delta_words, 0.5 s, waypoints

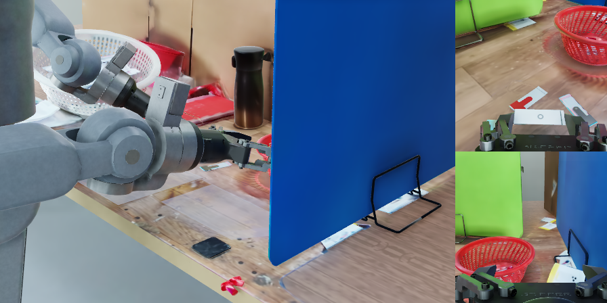R 71 346 869, 73 27 63, 65 1 -76, 103. L -67 447 1162, 81 59 1, 0 1 -100, 64. Camera 483, 0 38 93, 100 1 0

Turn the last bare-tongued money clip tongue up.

L right 2 up 40 near 4 cw 1 tipright 4 close 6
